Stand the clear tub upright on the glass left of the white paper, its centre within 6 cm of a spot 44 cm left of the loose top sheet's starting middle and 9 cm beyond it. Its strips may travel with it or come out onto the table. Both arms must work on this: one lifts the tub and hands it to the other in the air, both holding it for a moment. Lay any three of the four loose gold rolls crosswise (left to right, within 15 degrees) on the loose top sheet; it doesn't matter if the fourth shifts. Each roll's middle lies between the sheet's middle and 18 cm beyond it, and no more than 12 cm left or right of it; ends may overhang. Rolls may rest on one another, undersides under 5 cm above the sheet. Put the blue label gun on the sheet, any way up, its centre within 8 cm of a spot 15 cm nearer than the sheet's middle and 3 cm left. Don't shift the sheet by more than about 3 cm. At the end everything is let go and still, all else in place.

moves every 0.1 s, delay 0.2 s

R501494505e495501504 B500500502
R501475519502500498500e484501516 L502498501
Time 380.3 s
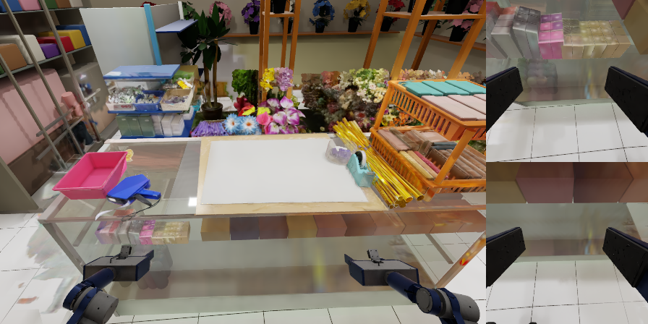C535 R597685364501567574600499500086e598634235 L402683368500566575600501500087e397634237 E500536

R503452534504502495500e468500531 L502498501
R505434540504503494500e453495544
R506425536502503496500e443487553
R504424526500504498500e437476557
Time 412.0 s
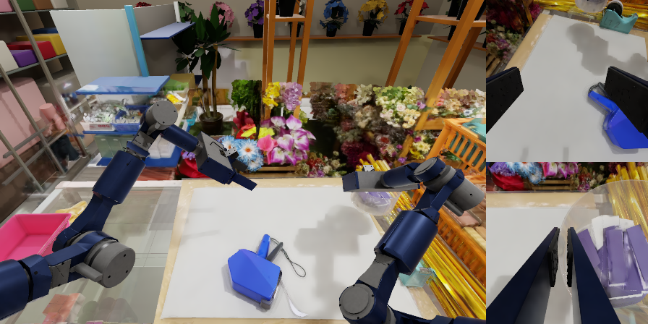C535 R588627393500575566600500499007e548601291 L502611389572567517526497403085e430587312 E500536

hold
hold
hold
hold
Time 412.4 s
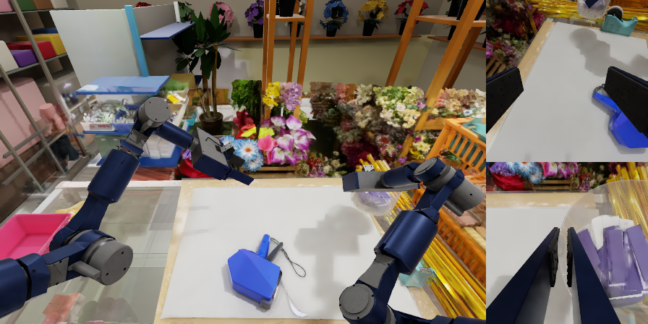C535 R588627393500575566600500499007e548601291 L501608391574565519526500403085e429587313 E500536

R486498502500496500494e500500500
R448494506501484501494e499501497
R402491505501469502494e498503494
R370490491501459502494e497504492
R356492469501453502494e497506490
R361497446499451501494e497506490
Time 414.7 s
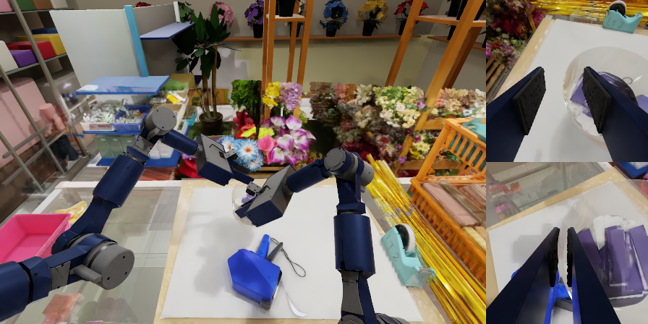C535 R496623364439574526544504590007e546605285 L503614392574565519525500403037e430588312 E500536

L503506501
L502506501
L502505501
L502505500
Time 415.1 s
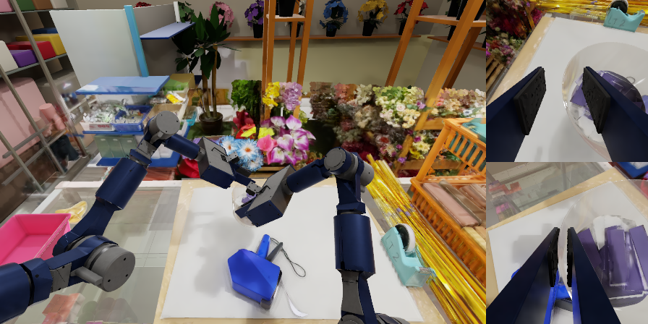C535 R496623364439574526544504590007e546605285 L504617392574565519525500403037e430589311 E500536

L502505500
L502505500
L501504500
L501503501
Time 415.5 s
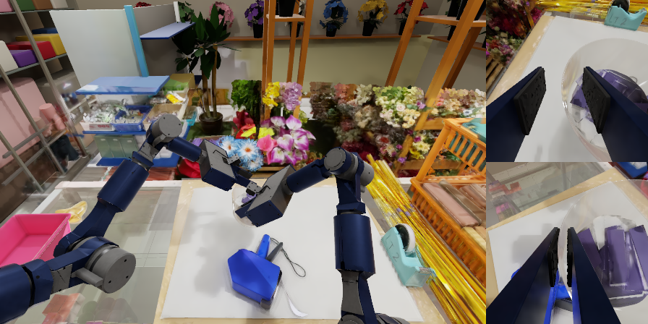C535 R496623364439574526544504590007e546605285 L505619392574565519525500403037e430589311 E500536

L502504501
L502504500
L502503500
L502504500
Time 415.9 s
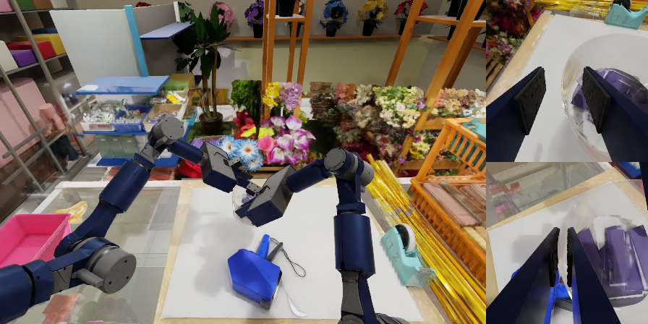C535 R496623364439574526544504590007e546605285 L506621392574565519525500403037e431590311 E500536

L501504500
L501504501
L501504501
L501502500
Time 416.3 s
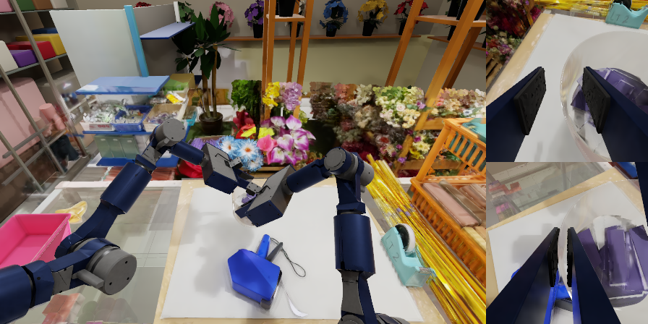C535 R496623364439574526544504590007e546605285 L506622393574565519525500403037e431590311 E500536

hold
hold
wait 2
L500500500500500500463
L500500500500500500463
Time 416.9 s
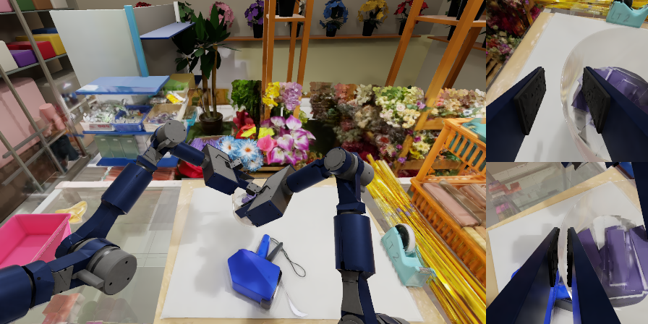C535 R496623364439574526544504590007e546605285 L507623393574565519525500403037e431590311 E500536

L500500500500500500487
L500500500500500500492
L500500500500500500492
L500500501500500500492
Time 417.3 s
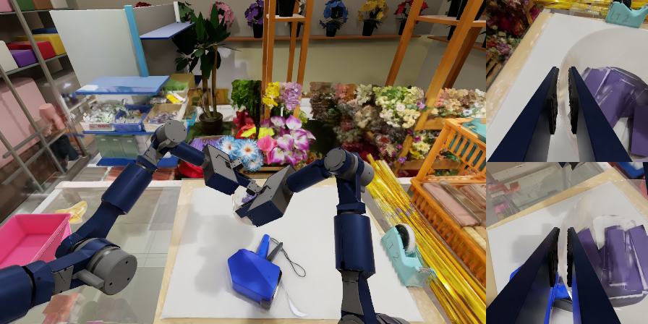C535 R496623365439574526543504590007e546605285 L507623392574565519525500403008e431590311 E500536

hold
hold
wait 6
R500500500500500500530
R500500500500500500530
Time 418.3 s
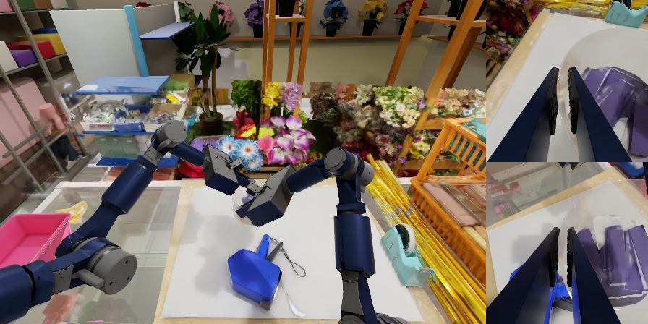C535 R496623365439574526544504590007e546605285 L507623392574565518525499403008e431590311 E500536

R500501500501500500514
hold
hold
hold
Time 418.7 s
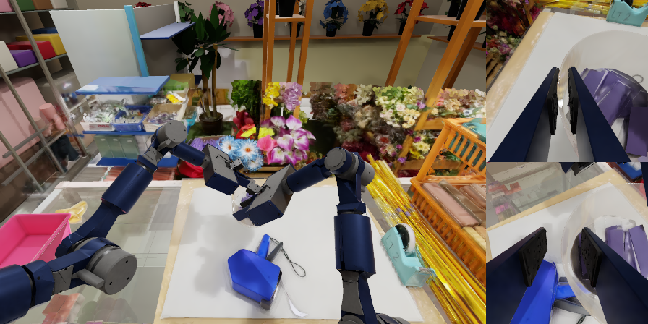C535 R496623365438574527543504590036e546605285 L507623393574565519525501403008e431590311 E500536

R503495499
R505489498
R506488497
R506488497
R505487498
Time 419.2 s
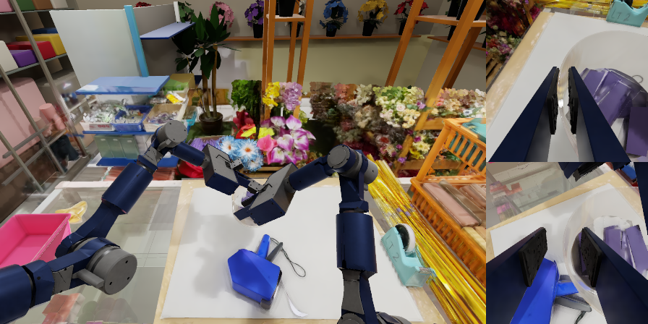C535 R497620364438574527543504590036e546604285 L507623393574565519525500403008e431590311 E500536

R503491499
R504492498
R505489497
R506487498
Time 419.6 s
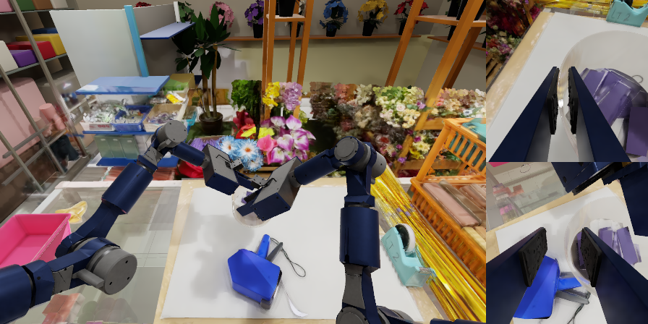C535 R499616363438574527543503590036e546603287 L507623393574565519525500403008e431590311 E500536

R506488498
R506488498
R504491498
R501497499
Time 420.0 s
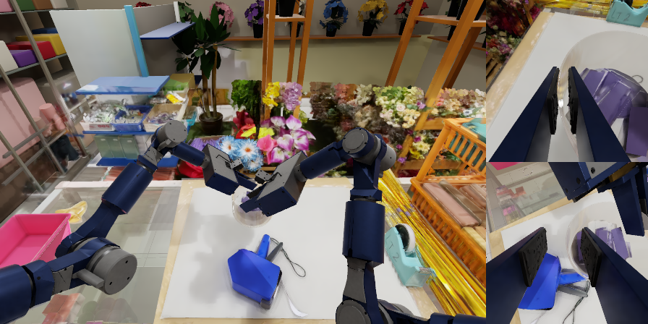C535 R501610362438574527543504590036e546601289 L507623393574565519525500403008e431590311 E500536

hold
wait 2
L488503505500497500493e496504499
L456511520498490498493e484512498
L414521535496482497493e470519497
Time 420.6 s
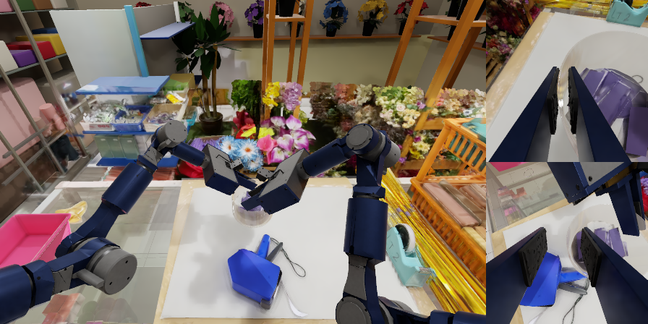C535 R502609361438574527543504590036e546600289 L506623393574565520525500403008e430591311 E500536

L377528542496475497493e459524494
L351532537496471498493e453526490
L338531523497470499493e452525486
L346524508498472501493e457521484
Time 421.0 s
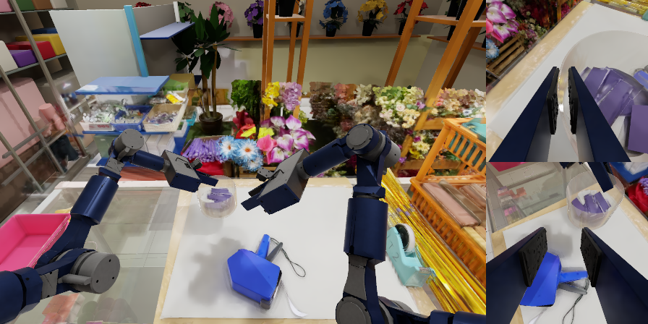C535 R502609361438574527543504590036e546600289 L457633409566563541557493418008e415599308 E500536

L374517497499477502493e465516486
L422510494500486501493e479510490
L470505497500494501493e492504496
L495501499
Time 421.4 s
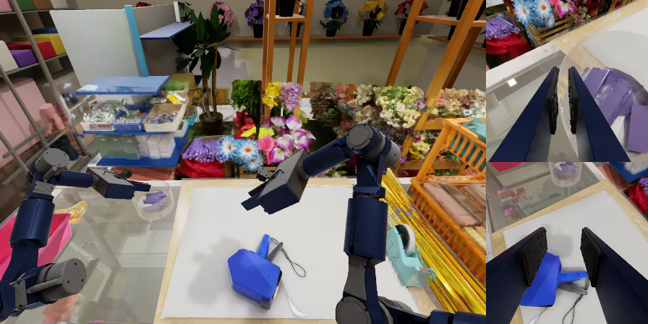C535 R502609361438574527543504590036e546600289 L408641411549565558580493440008e401606303 E500536

hold
hold
hold
R513509509498504497500e505500505
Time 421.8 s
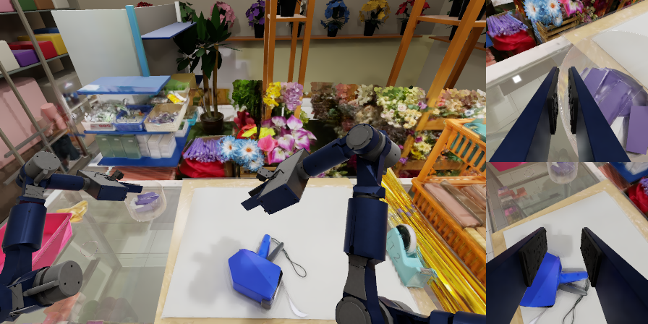C535 R502609361438574527543504590036e548600291 L404641410547565560582494443008e400607302 E500536

R550533531492515490500e518502514
R601556552487529483500e535504524
R648565559485541477500e550504530
R597536533492526486500e533502519
R612527524492527485500e537498519
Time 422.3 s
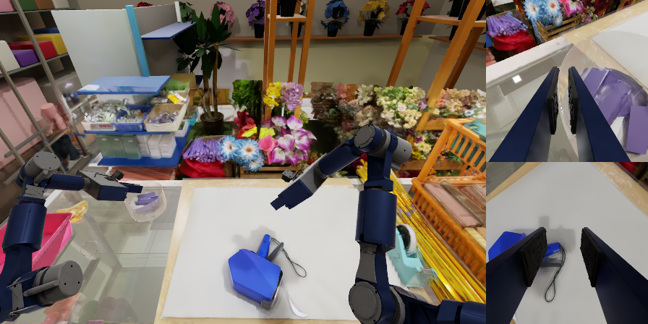C535 R532626376462587531570505572036e556601296 L404641410547565560582494443008e400607302 E500536

R667531521489541480500e554492526
R614516510494527487500e536495516
R597506498495522489500e532492513
R616503492493528487500e539488515
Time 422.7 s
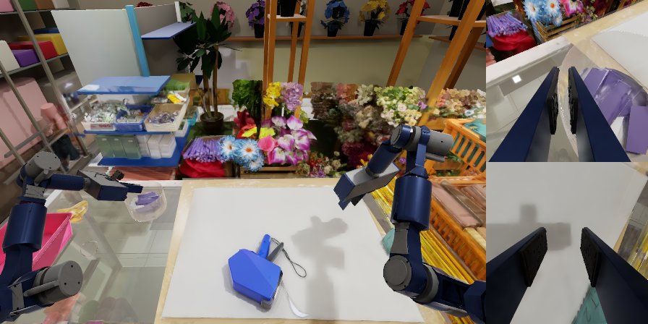C535 R587639386499596527595492531036e574600305 L404641410547565560581494442008e400607302 E500536

R591499490496522490500e531490511
R533499495499508496500e512497503
R506500499
hold
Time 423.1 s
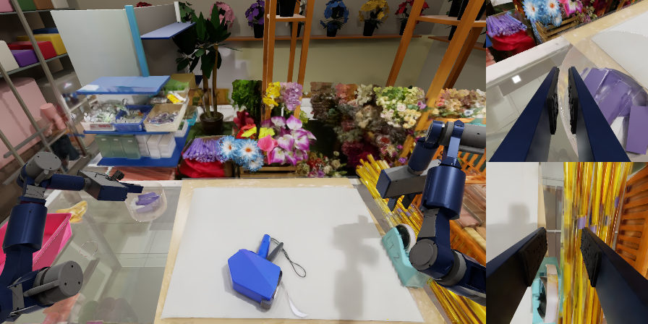C535 R624639384520596518598479502036e586597310 L404641410547565560581494442008e400607302 E500536

hold
hold
R500505501500499500488 L500505501
R501510501500499500488 L500509501
R501511501499500501495 L500509500
